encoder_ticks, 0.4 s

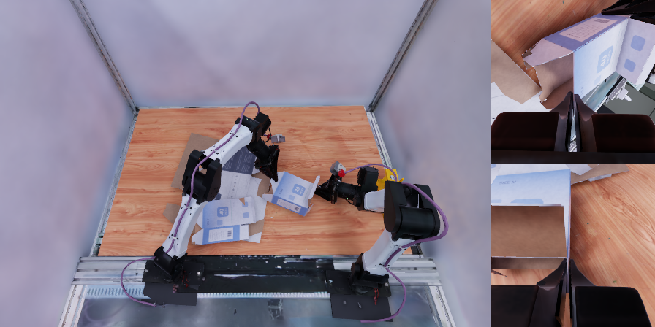R joints -6 103 32 27 -69 -34, 322 -189 32, 35 90 -25, 91 -39 -14, 2. L joints -30 140 127 -71 44 -10, 339 -32 89, -29 -65 -70, -26 -65 71, 2. Camera -146 34 953, 53 5 -85, 6 -100 -2
1979,3216,2416,2357,1260,1665,2,1708,3646,3491,1245,2553,1939,2

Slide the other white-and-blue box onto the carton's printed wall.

1980,3213,2412,2362,1269,1670,26,1706,3651,3501,1234,2551,1943,0
